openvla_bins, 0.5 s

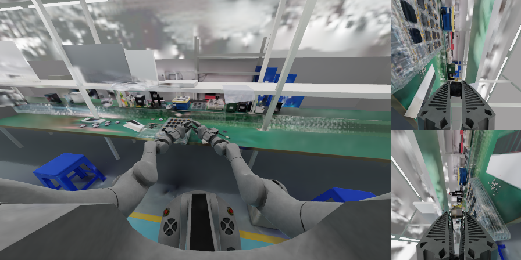R -18 -42 885, -55 -43 71, 1 85 52, 49. L -41 -49 902, 53 -44 73, -1 -86 -51, 33. Base. Camera 593, -1 -86 -52

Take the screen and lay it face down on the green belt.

126 127 127 129 127 127 106 126 128 128 128 127 128 58 128 128 128
